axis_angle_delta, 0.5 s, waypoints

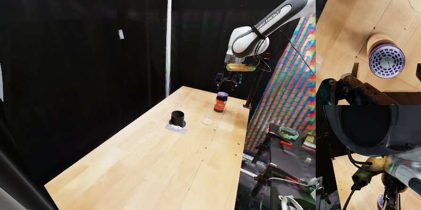R 503 -190 164, -1 1 -100, 82 57 -1, 88. Camera 365 680 498, 54 -67 -50, -78 -62 0

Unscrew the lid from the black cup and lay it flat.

position: 0.8 0.0 -3.7; rotation: 0.03 -0.70 -0.71 1.1
